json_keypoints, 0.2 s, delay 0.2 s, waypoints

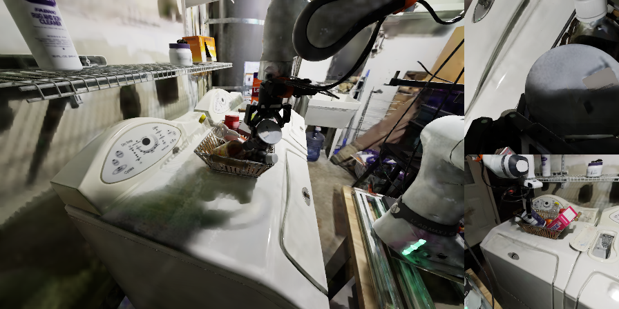R 484 37 137, -2 2 -100, 73 68 0, 83. Camera 380 529 356, 35 -78 -52, -90 -43 5
{"arm": {"points": [486.2, 34.8, 256.8, 446.0, 2.3, 137.0, 521.5, 72.0, 136.8]}}

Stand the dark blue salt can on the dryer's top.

{"arm": {"points": [485.2, 42.8, 351.0, 451.7, 34.6, 231.7, 501.0, 75.3, 232.2]}}
